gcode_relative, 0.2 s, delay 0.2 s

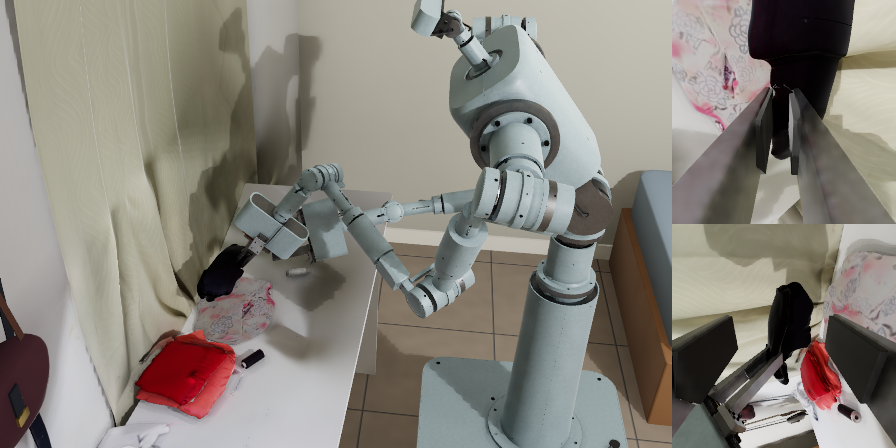R 671 -16 158, 94 27 -21, -22 3 -97, 72. L 727 70 166, 57 -8 -82, 81 -9 58, 11. Base. Head 0 66. Camera 291 1530 1298, 12 -82 -56, -99 -14 0

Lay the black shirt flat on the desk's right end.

T1 G91 G1 X0.2 Y0.4 Z0.6 A0.0 B0.0 C0.0 S70.4
T2 G91 G1 X-2.8 Y-11.0 Z1.6 A-0.7 B0.6 C-0.2 S0.0
